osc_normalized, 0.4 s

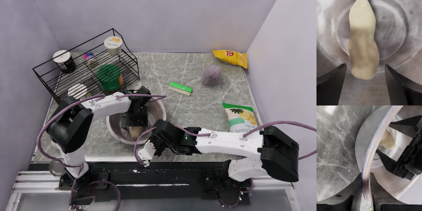R 169 12 101, 24 61 -76, 59 53 61, 15. L 236 96 38, 12 1 -99, 4 -100 -1, 68. Camera -123 8 861, 51 -2 -86, -1 -100 2

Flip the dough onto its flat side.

[0.000, 0.000, 0.000, 0.000, 0.000, 0.000, 0.84, -0.011, 0.008, -0.027, 0.003, 0.009, 0.008, -0.36]
